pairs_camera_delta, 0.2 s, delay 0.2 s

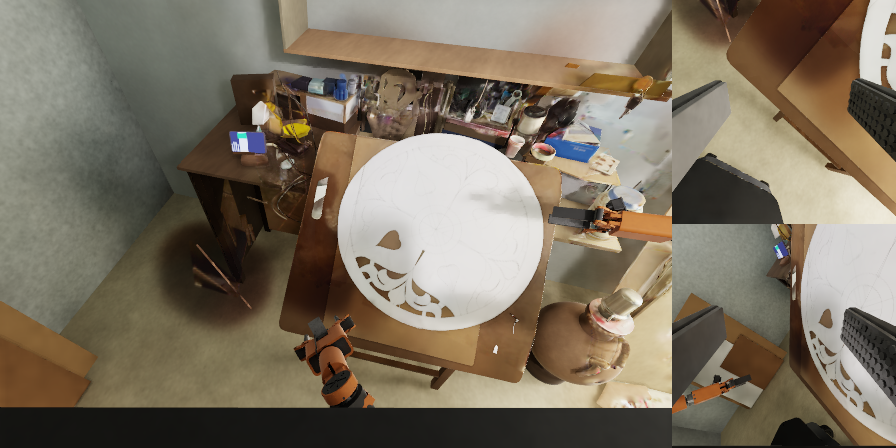R 470 -19 700, -85 -17 50, 47 17 87, 73. L -32 252 768, -11 8 99, 85 -50 14, 73. Base. Camera 789, 1 -66 -75

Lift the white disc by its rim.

R: position x=+0 y=+0 z=+0 rotation rx=-0.1 ry=+0.0 rz=+0.0 | L: position x=+0 y=+0 z=+0 rotation rx=+0.1 ry=+0.0 rz=+0.0 | base forward=+13 left=-15 turn_left=+0.8
